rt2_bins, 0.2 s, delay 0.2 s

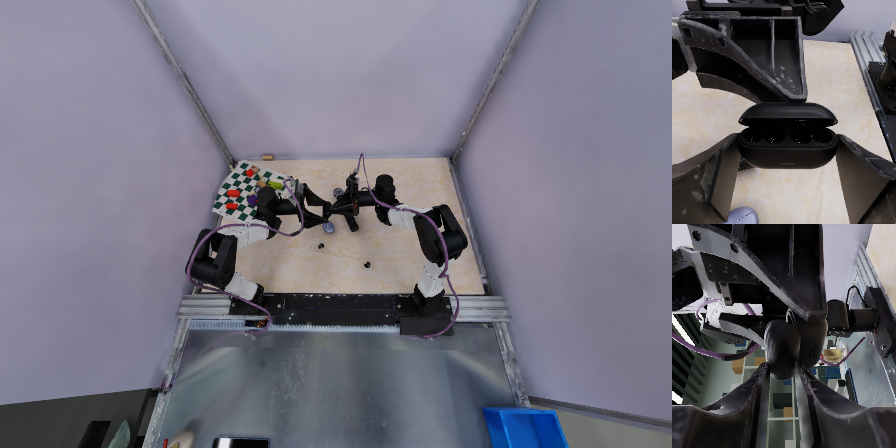R 287 13 249, -7 100 1, -5 1 -100, 19. L 282 47 237, 4 -100 3, -100 -4 9, 69. Camera -186 -29 974, 49 4 -87, 1 -100 -4

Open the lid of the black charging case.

0 128 128 129 127 128 128 202 127 128 129 128 127 128 175
